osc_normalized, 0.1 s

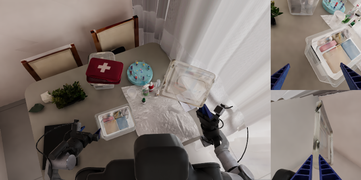R 333 -291 401, 44 29 85, 70 48 -53, 14. L 305 285 159, 72 -36 -60, -23 -93 29, 103. Camera 18 52 1320, 40 -2 -91, -5 -100 0

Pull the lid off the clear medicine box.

[0.000, 0.000, 0.000, 0.000, 0.000, 0.000, 1.00, 0.020, -0.047, -0.008, -0.001, -0.008, 0.000, -1.00]
